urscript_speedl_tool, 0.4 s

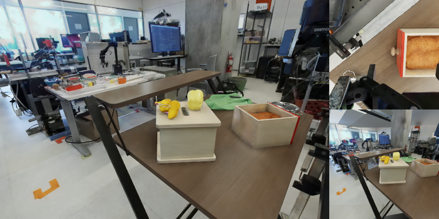R 363 88 424, 1 100 0, -99 1 -12, 89. Camera 283, -1 39 92, 100 3 0

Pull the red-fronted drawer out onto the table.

halt
